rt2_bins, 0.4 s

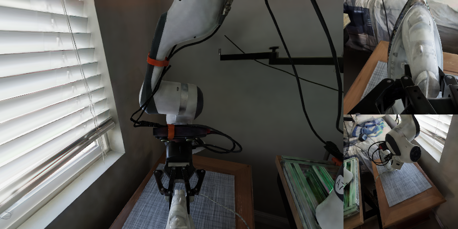R 356 61 161, -22 85 -48, 97 25 -1, 35. Camera 263 318 516, 32 -86 -39, -94 -32 -6

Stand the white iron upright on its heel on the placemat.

0 135 99 125 182 143 131 255
